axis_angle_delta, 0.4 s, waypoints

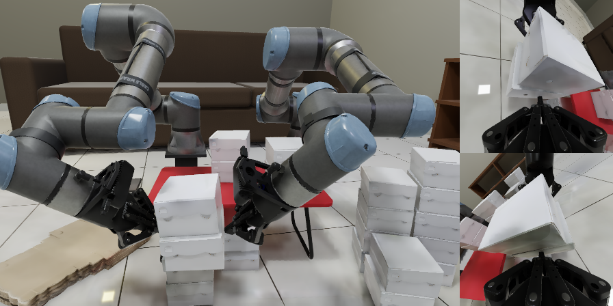R 650 -283 243, -27 75 -60, 86 -9 -50, 0. L 667 -145 246, -47 -50 -73, -86 8 50, 1. Camera 1203 -216 569, -95 12 -28, 12 99 1

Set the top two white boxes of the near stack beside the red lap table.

right position: 2.4 -0.9 -2.5; rotation: 0.00 0.00 1.00 1.0; gripper: 0.0
left position: 2.2 -1.3 -2.5; rotation: -0.32 0.00 0.95 1.3; gripper: 0.0
